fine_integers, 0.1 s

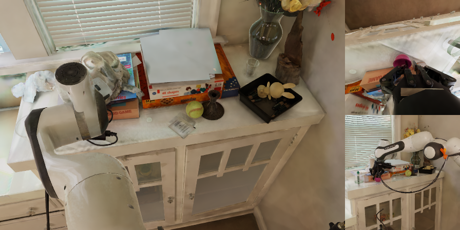R 849 26 35, 34 3 -94, 38 91 17, 23. Camera 236 -7 757, 57 -26 -78, -42 -91 0
84909,2575,3505,5814,27433,1480,2314

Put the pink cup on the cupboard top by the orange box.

84676,2497,3426,5844,27519,1445,2323
